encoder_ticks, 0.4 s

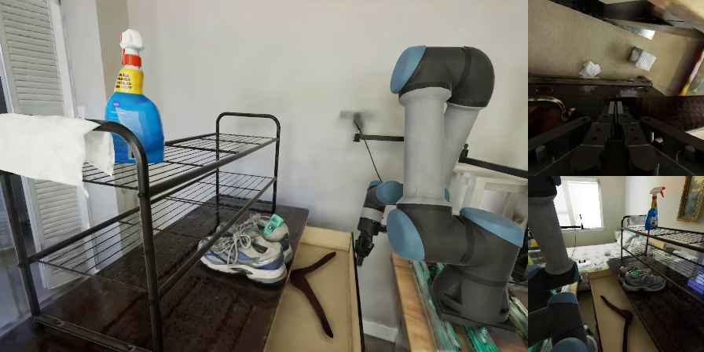R joints -256 -67 141 -138 -76 85, 247 -201 -79, 13 48 -87, -29 85 43, 1. Camera 308 691 447, 33 -91 -26, -94 -35 5
-868,1285,3656,482,1181,3018,1

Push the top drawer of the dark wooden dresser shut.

-845,1314,3624,505,1245,3066,0
